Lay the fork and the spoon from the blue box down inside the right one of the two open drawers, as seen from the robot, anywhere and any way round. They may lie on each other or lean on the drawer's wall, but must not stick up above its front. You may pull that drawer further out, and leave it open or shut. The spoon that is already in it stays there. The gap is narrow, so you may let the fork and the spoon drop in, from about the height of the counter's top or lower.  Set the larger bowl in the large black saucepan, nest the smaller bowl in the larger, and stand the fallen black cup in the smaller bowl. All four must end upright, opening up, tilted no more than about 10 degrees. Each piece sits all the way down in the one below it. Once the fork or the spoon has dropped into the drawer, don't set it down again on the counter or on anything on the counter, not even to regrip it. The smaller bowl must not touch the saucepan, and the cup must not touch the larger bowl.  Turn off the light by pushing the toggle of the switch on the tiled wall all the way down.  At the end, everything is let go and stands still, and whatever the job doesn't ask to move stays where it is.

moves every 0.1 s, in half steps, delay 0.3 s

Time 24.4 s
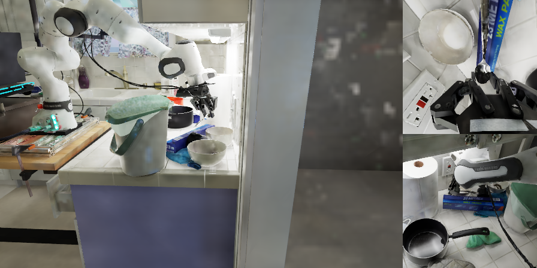C518 R508573534530593521418514555033e381467517

R509500500
R509500500
R509500500
R507500501
R507500501
R505502502
R504504503
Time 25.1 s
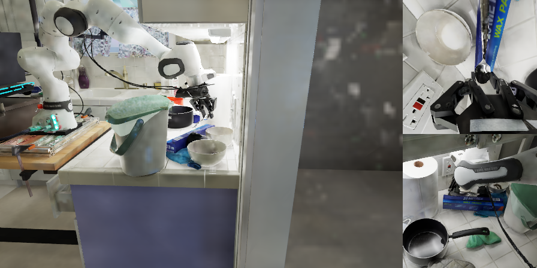C518 R508574533530593521418514555033e381467517

R504504503
R502504504
hold
hold
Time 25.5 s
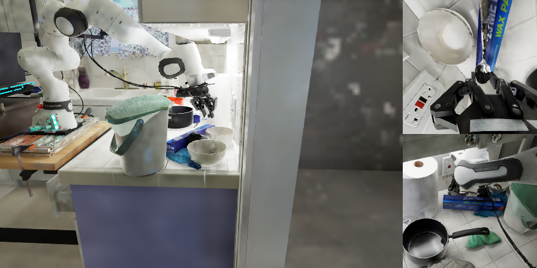C518 R509573534530593521418514555033e381467517

hold
hold
hold
R465500499493498499490
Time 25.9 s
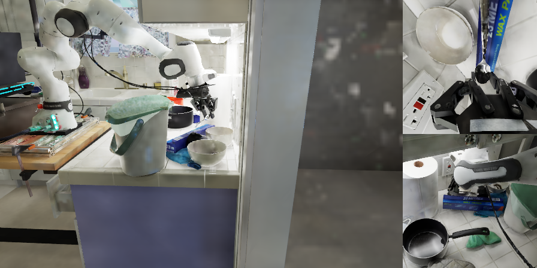C518 R509574534530593521418514555033e381467517

R436500499488498500490
R383502498478498501490
R340498494471498502490
R305480490465502503490
R285464485460504506490
R277440480458504507490
R276424478456504508490
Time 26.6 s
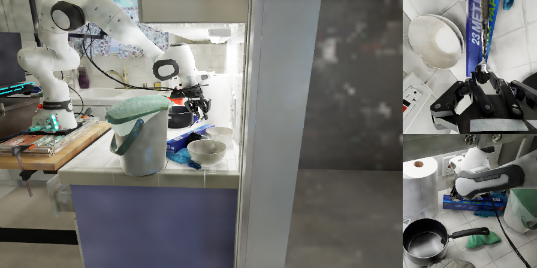C518 R496577535529595513415519550033e375458521

R275422477464504513490
R273428476470504521490
R269440478480500529490
R267448479484496534490
